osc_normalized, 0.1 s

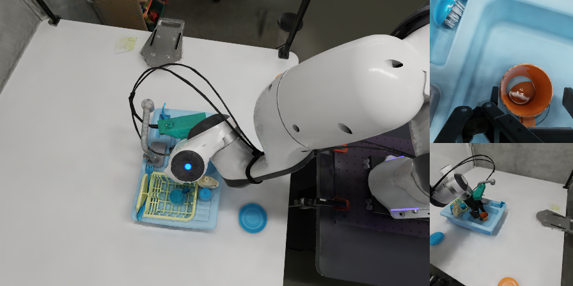R 624 -58 81, 12 -43 -90, -95 -32 2, 74. Camera 513 174 829, 5 -31 -95, -99 -15 0

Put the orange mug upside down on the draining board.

[0.000, 0.000, 0.000, -0.005, -0.004, 0.002, -0.68]
